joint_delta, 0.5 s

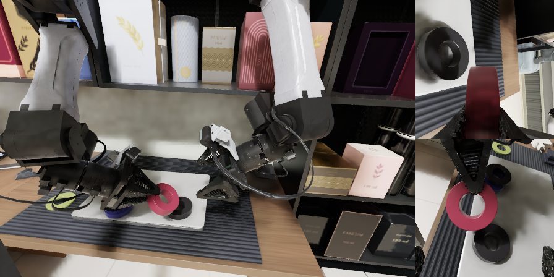R joints 29 181 66 64 -48 -59, 252 44 169, 2 84 -54, 96 13 24, 94. L joints 18 194 62 58 56 2, 236 155 124, 40 -75 -52, -8 -60 80, 22. Camera -81 11 398, 92 7 -38, 9 -100 4

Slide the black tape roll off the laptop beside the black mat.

R518519521489490524500 L474516500534539451489
